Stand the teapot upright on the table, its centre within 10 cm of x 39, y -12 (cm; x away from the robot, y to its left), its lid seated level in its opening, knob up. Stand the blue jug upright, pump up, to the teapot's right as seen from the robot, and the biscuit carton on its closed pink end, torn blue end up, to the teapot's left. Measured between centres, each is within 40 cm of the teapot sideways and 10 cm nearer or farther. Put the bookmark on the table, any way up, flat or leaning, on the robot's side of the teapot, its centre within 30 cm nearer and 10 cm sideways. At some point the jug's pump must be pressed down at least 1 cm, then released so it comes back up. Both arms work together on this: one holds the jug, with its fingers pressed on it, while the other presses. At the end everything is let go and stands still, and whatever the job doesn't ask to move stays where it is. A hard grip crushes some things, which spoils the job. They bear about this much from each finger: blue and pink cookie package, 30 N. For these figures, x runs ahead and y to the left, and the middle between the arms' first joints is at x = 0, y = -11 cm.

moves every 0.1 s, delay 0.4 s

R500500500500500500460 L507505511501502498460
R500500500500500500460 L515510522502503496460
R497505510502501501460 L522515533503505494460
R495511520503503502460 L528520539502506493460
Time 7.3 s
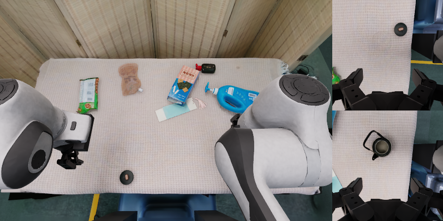C566 R551646280500600495504495400085e556558165 L430646278499600495500495400085e431557164

R492517529505504503467 L530523543502507492468
R490523534505506503477 L530524544501507492478
R489526536504507504486 L530524545502507492487
R488527536504507504495 L529523545502507492500
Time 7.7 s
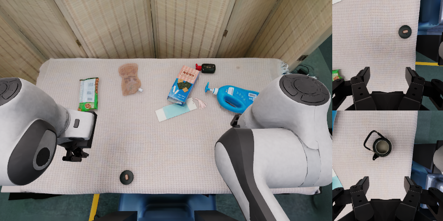C566 R551646281500600497504497400053e556557167 L434648284501600499498499400052e430556169

R487527536504507504500 L528523546502507492500
R486526537505507504500 L528523545502507491500
R485525538505507504500 L528524546502507491500
R485524538505507504500 L528525546502507492500
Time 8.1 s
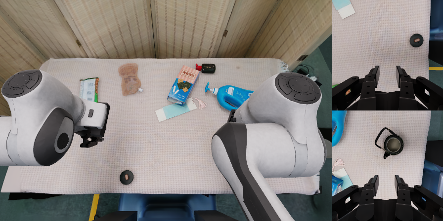C566 R550651291497600504500504400030e556554173 L442653295508600502492503400030e429552181

R485525539505507504500 L528525546502507492500
R486525539504507504500 L528525546503507492500
R486526539504507504500 L528526546503507492500
R485526539504506504500 L527526546503507493500
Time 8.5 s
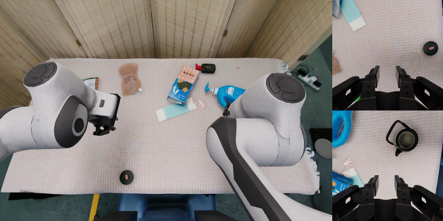C566 R547658300494599510494510401029e555552183 L450659306515599504486506401029e430550194

R485527539505506504500 L527527546503507493500
R485527539505507504500 L527527547503507493500
R486528539505507504500 L527527547503507493500
R486528539505507504500 L527527547504507493500
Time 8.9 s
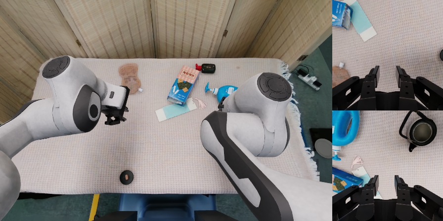C566 R545664310492598517489516402029e555550195 L458664317523597506480511403029e432551208

R486528540505507504500 L528528547504506493500
R486529540505507504500 L528528547504506493500
R486529540505507504500 L529528546504507493500
R486530539505507504500 L530528547504507492500
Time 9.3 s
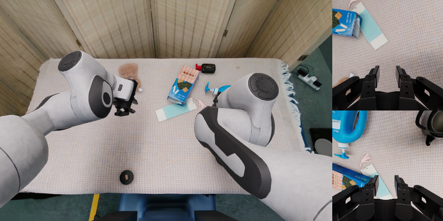C566 R542670320489597523484521404029e554550206 L465670329529595507475515404029e434553221

R487530539506506504500 L530529547504507492500
R488530539506505504500 L529529547505506492500
R488530539506505504500 L528529548505506492500
R489530539506504503500 L528529548505506492500
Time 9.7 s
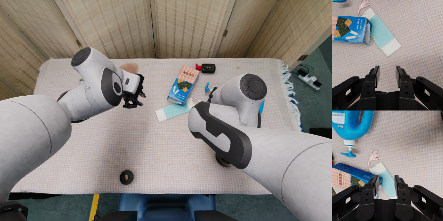C566 R539676330488595529477526406029e553552219 L472676340536593508471520407029e437558233

R491529538506504503500 L527529547505506492500
R493528536505504502500 L527529547505506492500
R495526533505503502500 L526527545504506493500
R496524530504503502500 L525526543504505493500
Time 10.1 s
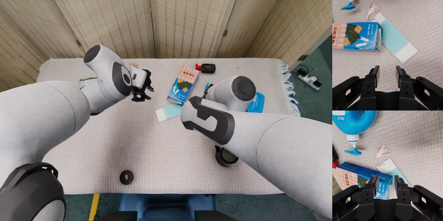C566 R535683340486592536470531410029e551556230 L480682350543590509467525409029e439565245

R496521527504503502500 L523523539504505493500
R497519524504502502500 L522521534503504493500
R498515519503502501500 L516516526502503494500
R498514516503501501500 L514514522502503494500
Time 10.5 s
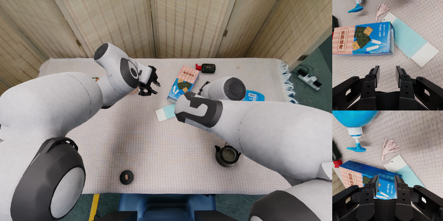C566 R533689348485590541466534412029e550561240 L486689361548587510463530412029e440574255

R499513515503501501500 L513511519501503494500
R498511513 L512509516501503495500
R499511512 L511509514501503495500
R499511511502501501500 L510509512501503495500
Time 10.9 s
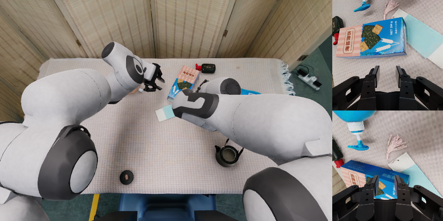C566 R532692353485589543463536414029e551564246 L490693369551585511462534414029e441581261

R499510511 L510509511500503495500
R500509509 L508507508500502496500
R500509509 L508507508500502496500
R500509509502501500500 L509507509500502496500
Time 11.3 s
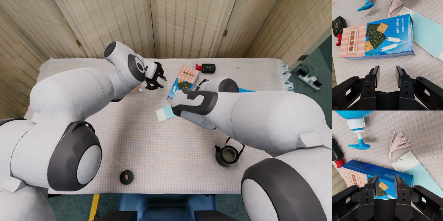C566 R531694355485588545462537415029e551566249 L492695372553584511461536415029e441584264

R499509509 L509506508500502496500
R499508507 L507506506500502496500
R499508505 L506505504500502496500
R499506504 L505505503500502497500
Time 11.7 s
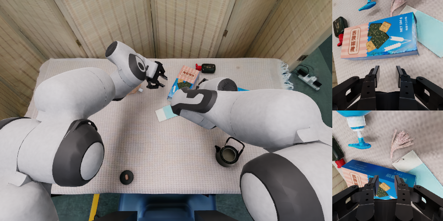C566 R531695357485588546461537416029e551567251 L493696374554583511461537416029e441587266

R500506504 L504504502500502497500
R500505503 L504503502500502497500
R500505503 L504503501500501497500
R500504502 L502503501
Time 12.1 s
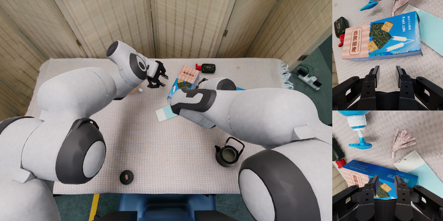C566 R531695358485587546461538416029e551568252 L494696375555583511461537416029e441588267

R501502502 L501502501
hold
hold
hold
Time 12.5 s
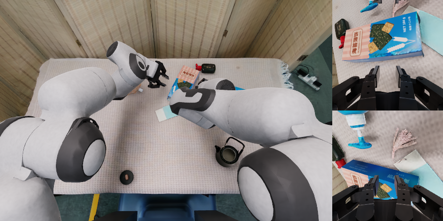C566 R531697358485587547461538416029e552569253 L495697375557582511461538416029e441589267

hold
hold
hold
hold
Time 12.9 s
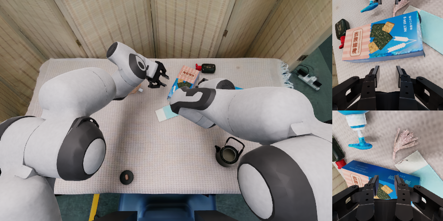C566 R531697359485587547461539416029e552570253 L495698376557581511461539417029e440590268

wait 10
R501511498500498501500 L502510495499499500500
R502522498500497501500 L504522492499497500500
R503532499 L505530492500497500500
R503538501 L506536495501497501500
R500538503 L506536499
R496534506 L505532502
R495524509 L504523504
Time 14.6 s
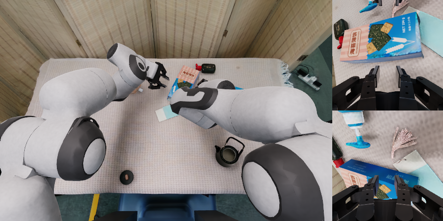C566 R531699358483587547462538416029e554571255 L496700374558581510462537415029e441591268

R492515513 L507514504503499501500
R490509514 L511508504503499501500
R490505514 L511505505503499501500
R489505513 L512504504503499501500
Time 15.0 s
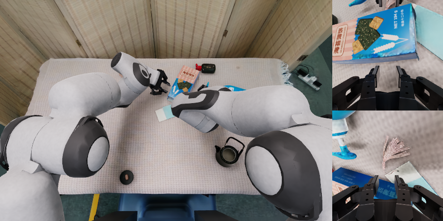C566 R531709356483588545462537415029e557576260 L497710371557581510463536414029e441593270

R488505511 L511504503
R489506511 L510504503
R490506511 L510504502
R491506511 L510504501
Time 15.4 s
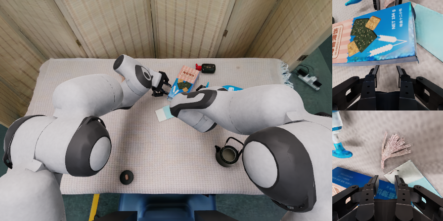C566 R529709358483587546462537415029e557578262 L499710371557581510463537415029e442594270

R492506510 L509504501
R493506508 L508504501
R493506508 L507504501
R493506507 L507504500
